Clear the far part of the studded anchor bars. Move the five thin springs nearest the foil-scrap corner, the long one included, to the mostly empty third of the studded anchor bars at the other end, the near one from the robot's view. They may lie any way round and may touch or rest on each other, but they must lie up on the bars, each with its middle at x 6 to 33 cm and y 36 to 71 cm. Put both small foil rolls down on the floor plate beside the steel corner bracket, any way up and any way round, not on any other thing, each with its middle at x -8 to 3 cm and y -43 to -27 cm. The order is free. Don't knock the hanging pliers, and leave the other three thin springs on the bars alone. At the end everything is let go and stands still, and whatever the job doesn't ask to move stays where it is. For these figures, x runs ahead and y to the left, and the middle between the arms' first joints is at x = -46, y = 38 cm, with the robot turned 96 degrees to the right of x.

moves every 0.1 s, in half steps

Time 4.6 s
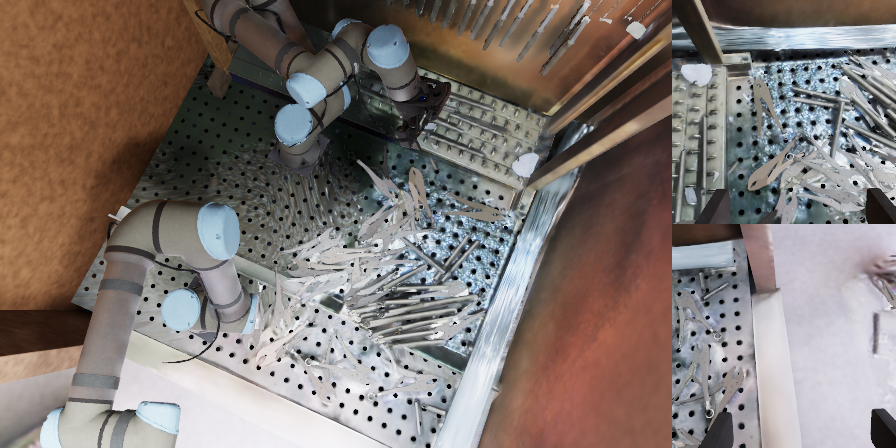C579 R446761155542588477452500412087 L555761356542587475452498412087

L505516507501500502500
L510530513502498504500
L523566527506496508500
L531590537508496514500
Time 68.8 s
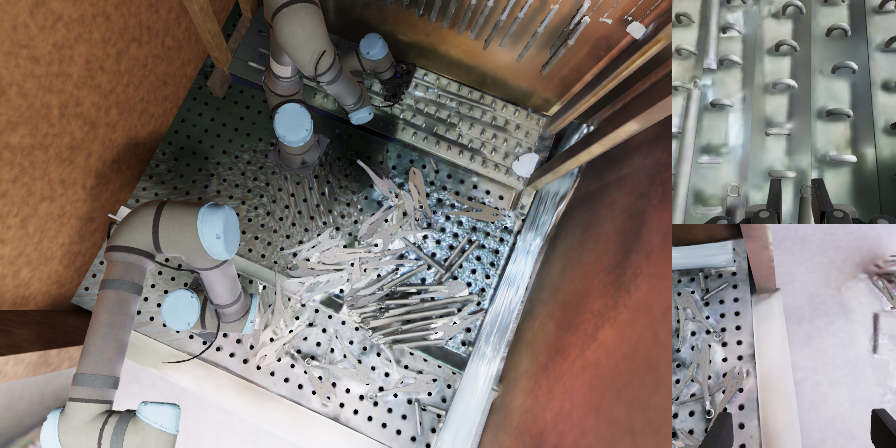C579 R446761155542588477452500412087 L561864435543590494464511408022

L655502485503500477500
L657502490505500476500
L658502501504500479500
L657502510504502479500
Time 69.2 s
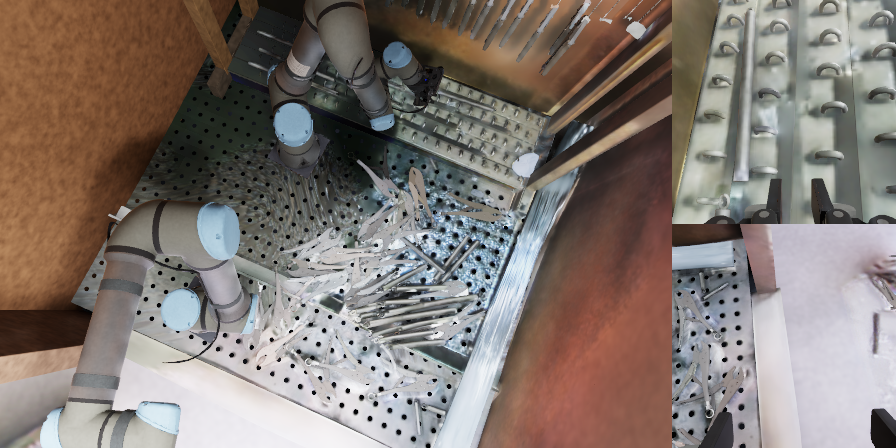C579 R446761155542588477452500412087 L589864434556583496466519408022

L641502519503502481500
L627502521504502483500
L590502517502500488500
L567502514503500492500
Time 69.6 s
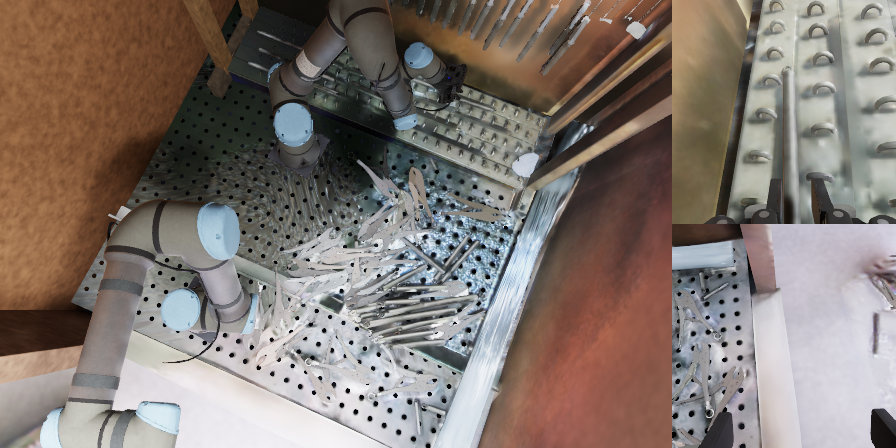C579 R446761155542588477452500412087 L611864437563577497467523409022

L529502507
L513500505
hold
hold
L510514498494500501500
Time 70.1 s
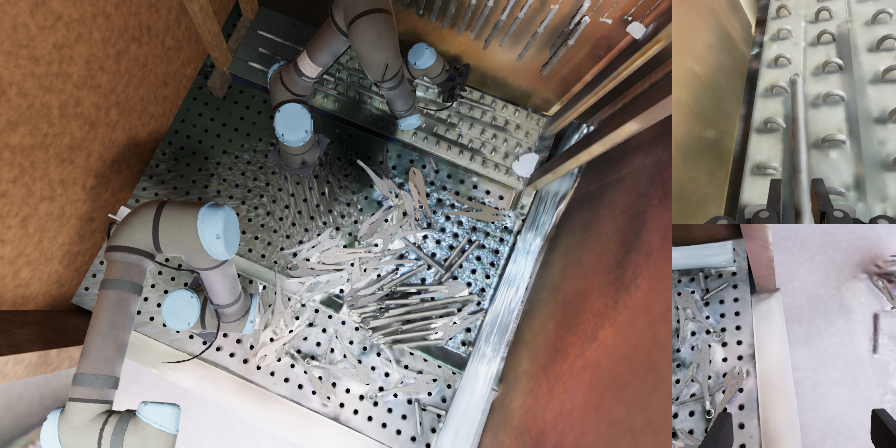C579 R446761155542588477452500412087 L613864438564577497467524409022

L520526496490502502500
L526534495485502505500
L524532494484500507500
L523532497487500506500
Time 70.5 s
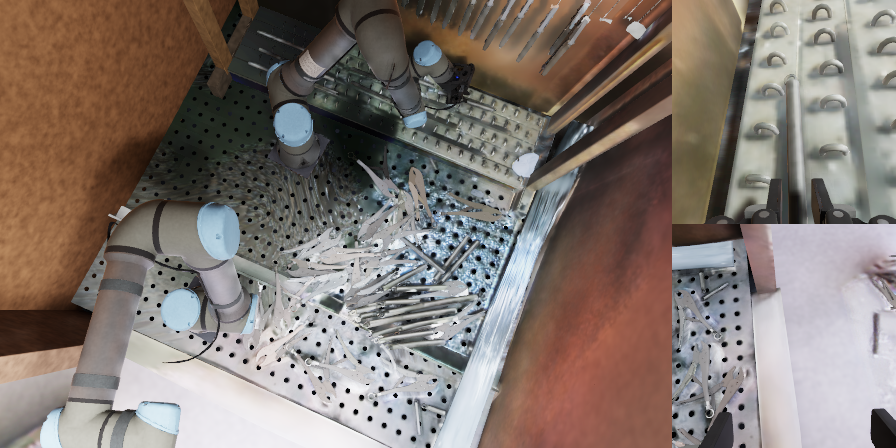C579 R446761155542588477452500412087 L618869437562578490466515407022

L524532496495500502500
L519526498
L516518497
L508510499500500500477
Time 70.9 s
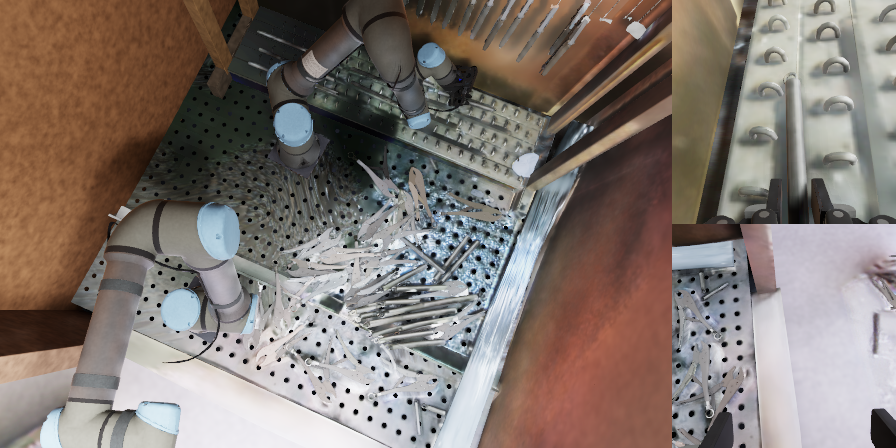C579 R446761155542588477452500412087 L621874437562578489466514407022

L504506498500500500477
L500502500500500500478
L500502500500500500486
L500502500500500500486
L500502500500500500486
hold
L500488500504500498490
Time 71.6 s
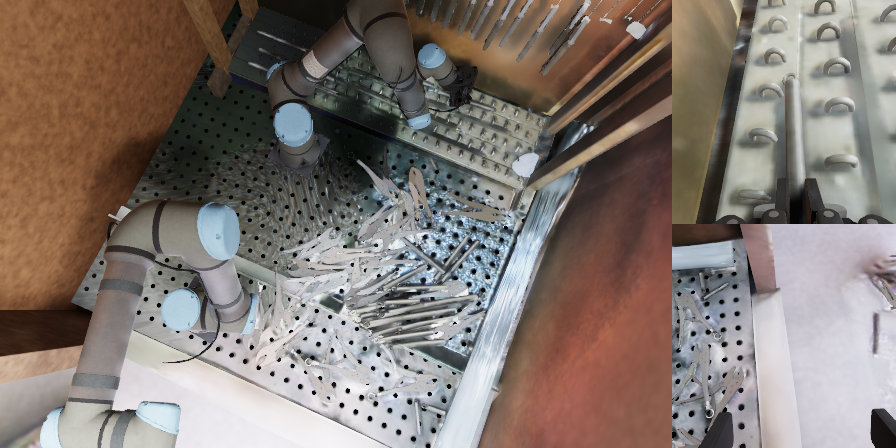C579 R446761155542588477452500412087 L621874437562578489466514407013

L500478500506500499490
L498458496512500497490
L499446492513500494490
L496446491513500494490
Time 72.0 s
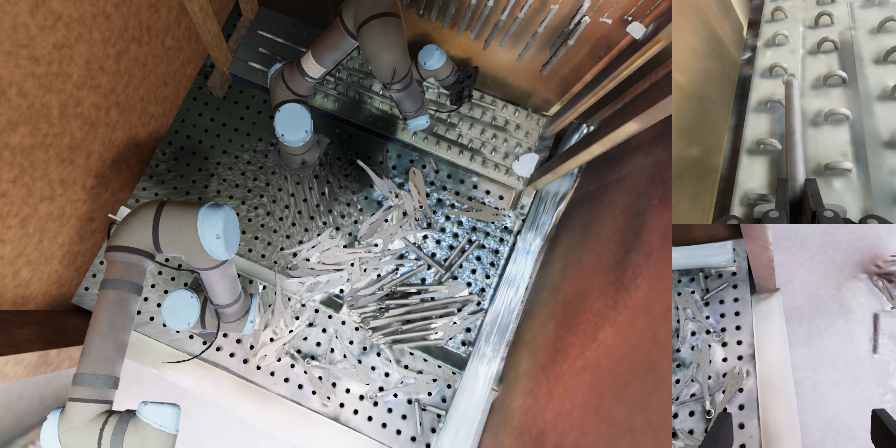C579 R446761155542588477452500412087 L621867436563577494466521408013

L499454492509500496490
L498474495
L500488496
hold
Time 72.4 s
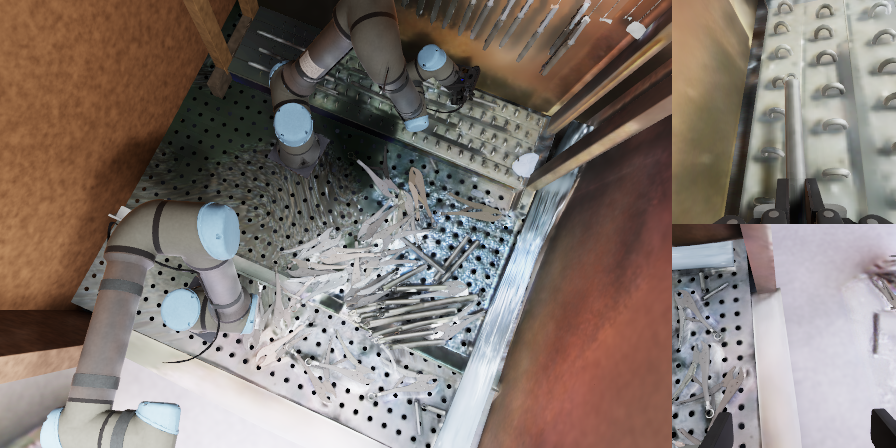C579 R446761155542588477452500412087 L620863435564577497466524409013

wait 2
L484498503
L465498504
L422498510
L393496514
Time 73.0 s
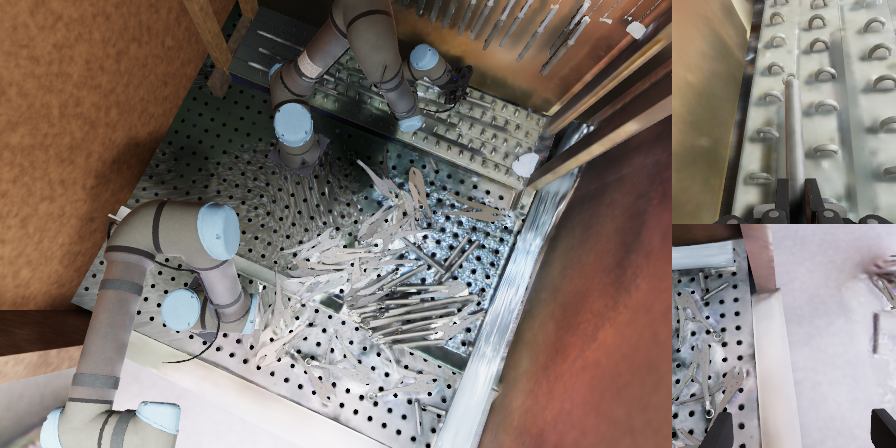C579 R446761155542588477452500412087 L614863436564577497466524409013

L360496520499502498490
L351496519
L341496521498502501490
L342496519
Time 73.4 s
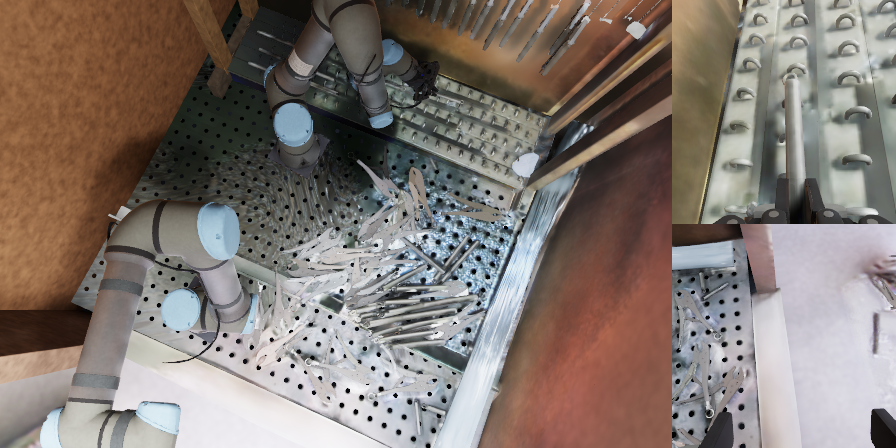C579 R446761155542588477452500412087 L584863439564577495465523409013

L341496521498502501490
L342498519
L341498521
L342498519500502500490
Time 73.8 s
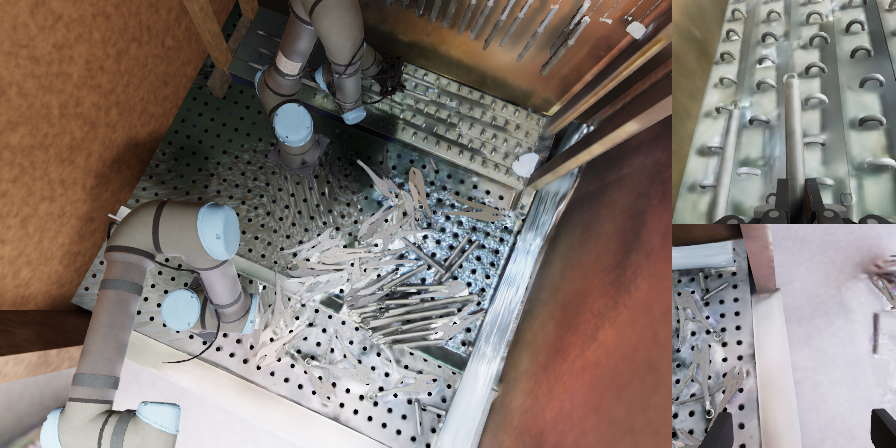C579 R446761155542588477452500412087 L555862443564577494465523409013

L340496524
L344496527498504501490
L345498539
L348498547
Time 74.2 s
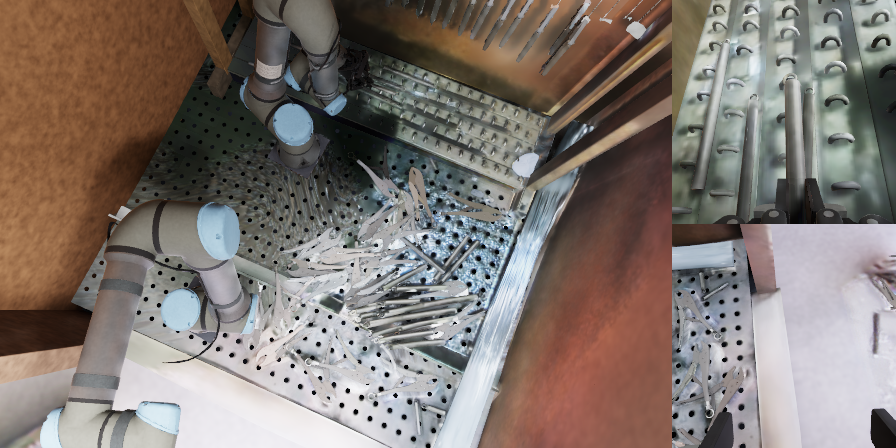C579 R446761155542588477452500412087 L527862449563577492463522410013

L352496560
L358496569499502498490
L364496583
L369496590
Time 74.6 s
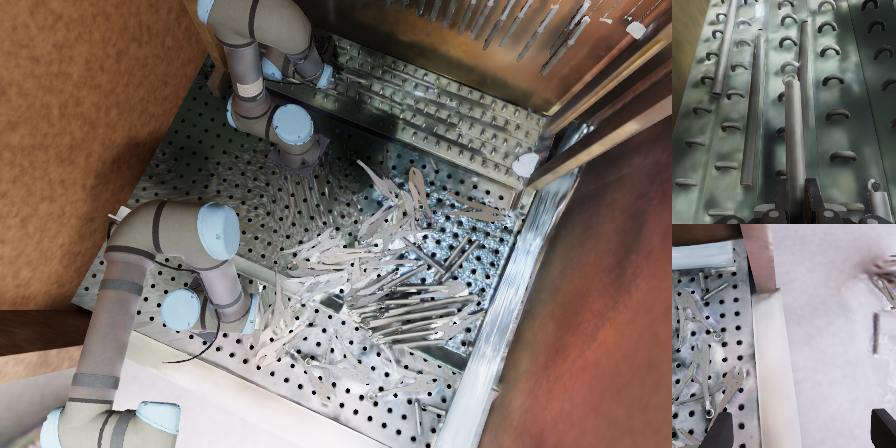C579 R446761155542588477452500412087 L501862462563577491462521410013

L382496595500502500490
L390498594
L416506574
L434510555
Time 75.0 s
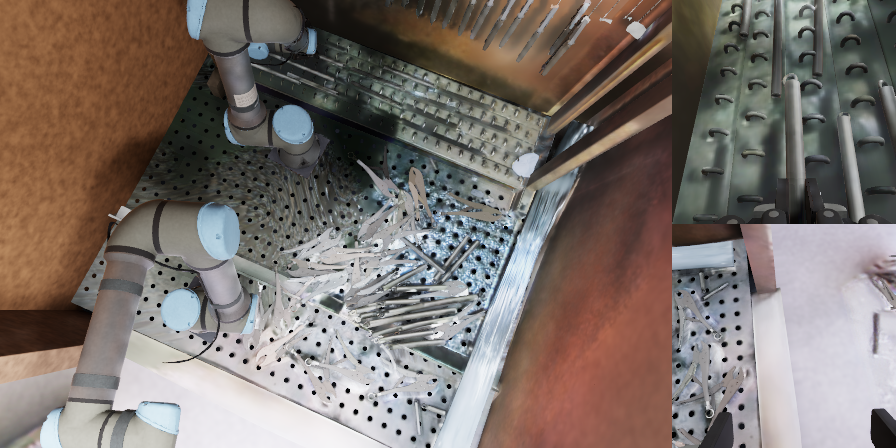C579 R446761155542588477452500412087 L482862477563577491461521410013

L462522532
L474530525
L489544509
L493546505
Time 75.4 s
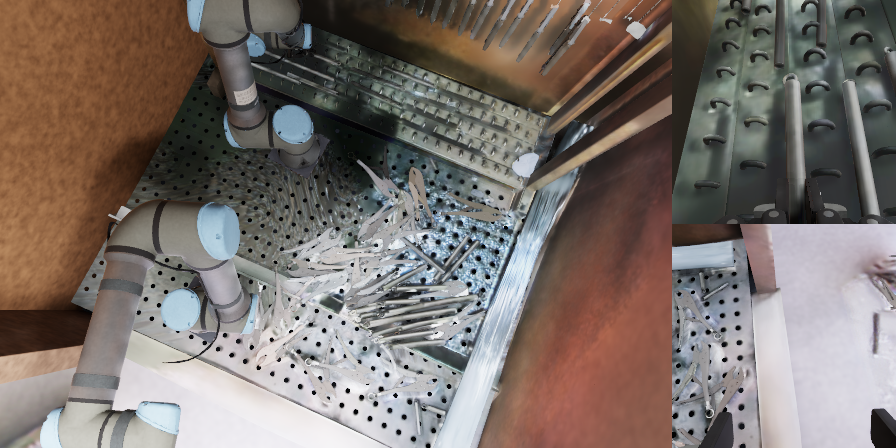C579 R446761155542588477452500412087 L478868481563577491461521410013

L498538501
L500528500
L500514500500502500514
L499506498500502500510
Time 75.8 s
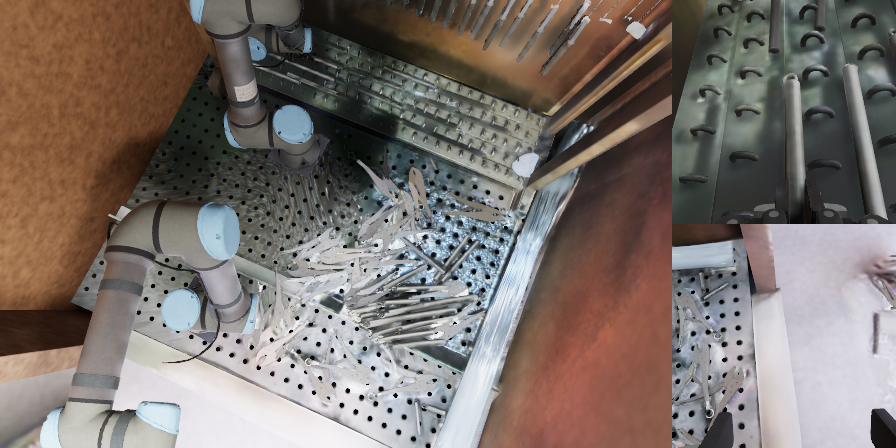C579 R446761155542588477452500412087 L478873481563577490461521410017

L499500498500502500510
hold
hold
hold
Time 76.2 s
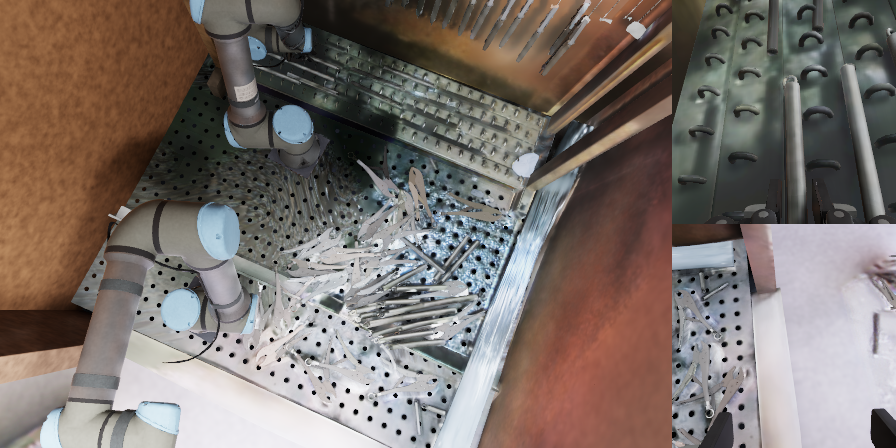C579 R446761155542588477452500412087 L478873481563577490460521411023

hold
L499482498
L498466495
L489436490500498504500
L480418485500498511500
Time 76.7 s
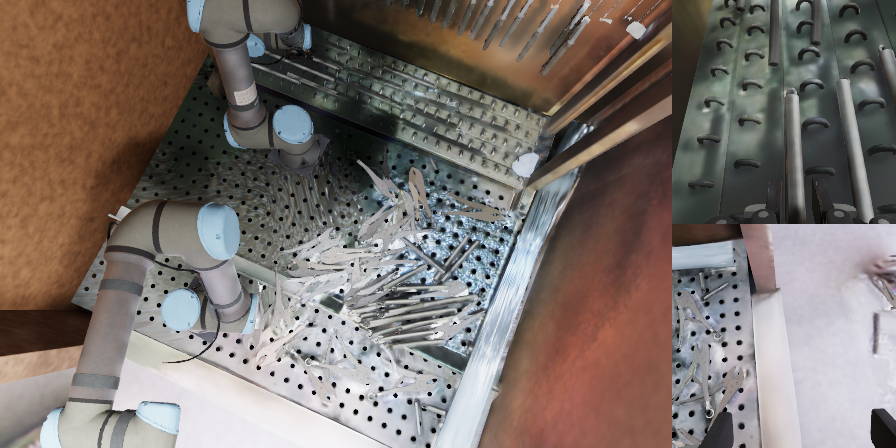C579 R446761155542588477452500412087 L477865479562578490460520410023

L460396483501494523540
L446388482504494533540
L432376484507492545540
L428372481506492550540
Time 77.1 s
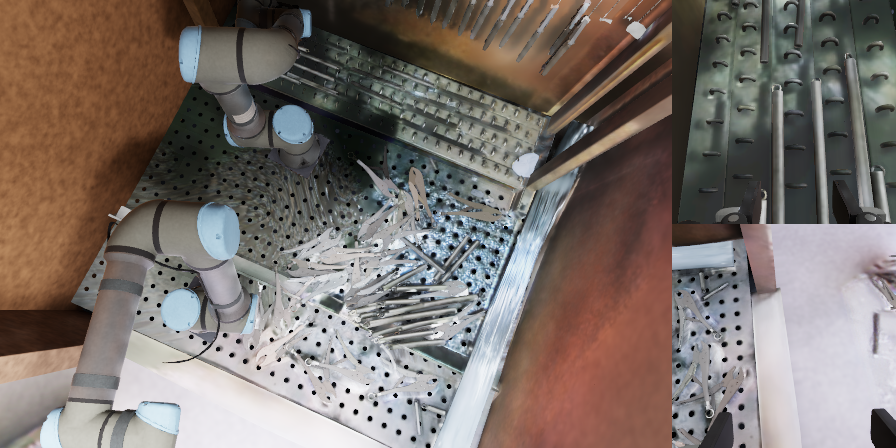C579 R446761155542588477452500412087 L468848476547588493460514409050

L424368481507492551537
L424370481505494552524
L429380483506496548511
L436390484504498544500
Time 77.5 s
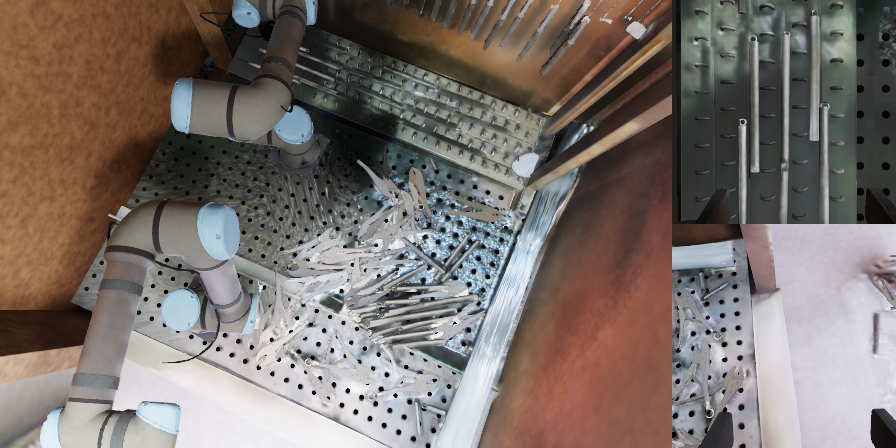C579 R446761155542588477452500412087 L453822472513599498461503408087

L454422490503498531500
L469444494503500523500
L486476497502500510500
L496488500
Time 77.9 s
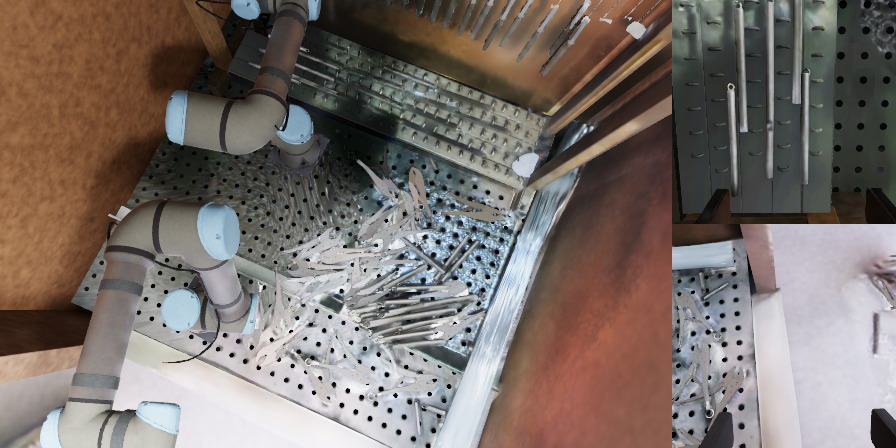C579 R446761155542588477452500412087 L447813471500600500461500408087

hold
hold
hold
hold
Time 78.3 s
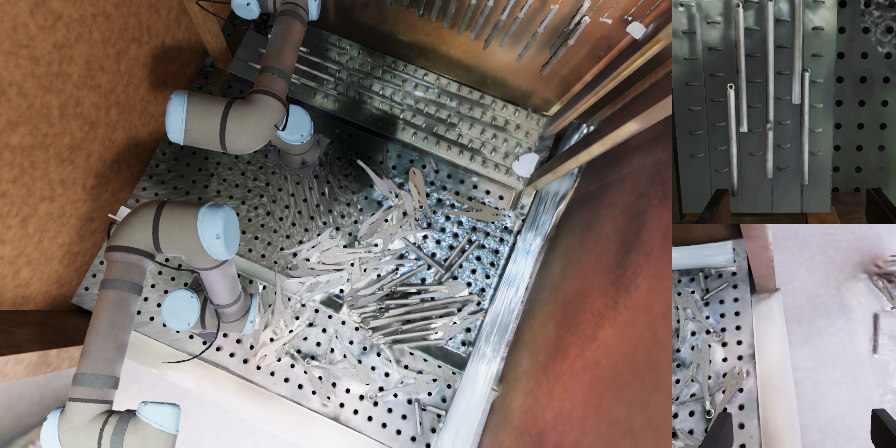C579 R446761155542588477452500412087 L447813471500600500461500408087

hold
hold
hold
hold
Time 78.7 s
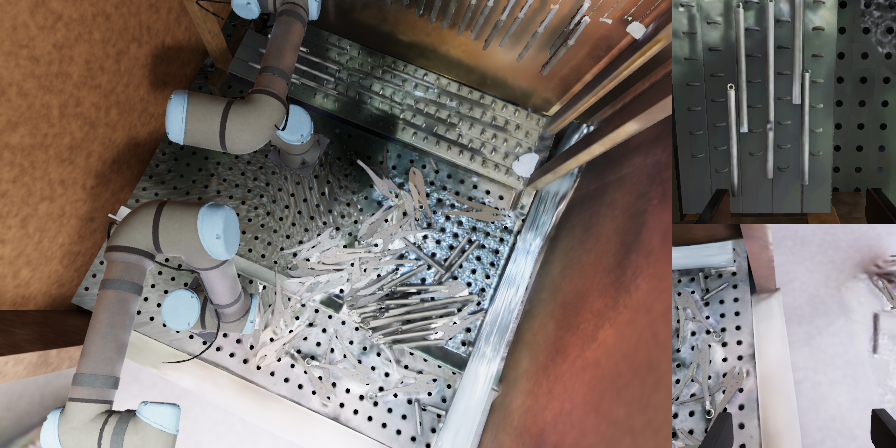C579 R446761155542588477452500412087 L448813471500600500461500408087

hold
hold
hold
hold
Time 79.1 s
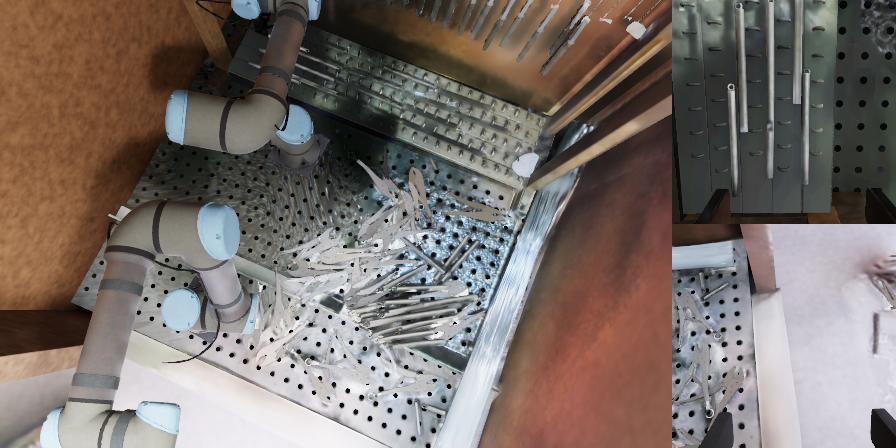C579 R446761155542588477452500412087 L448813471500600500461500408087

done
